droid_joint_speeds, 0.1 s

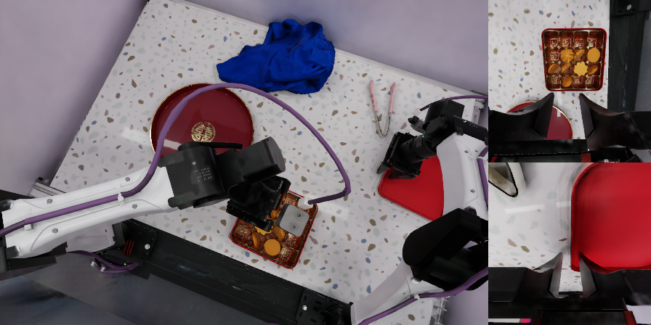R joints -4 135 111 -65 0 3, 421 -332 17, 1 0 -100, -11 -99 0, 33. L joints -51 94 85 -54 23 39, 201 -16 177, -4 -57 -82, -100 8 0, 49. Camera 153 0 757, 20 8 -98, 35 -94 0

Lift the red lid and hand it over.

[0.00, 0.03, 0.05, -0.03, 0.00, 0.00, 0.65, 0.01, 0.00, 0.00, 0.01, 0.00, 0.01, 0.45]
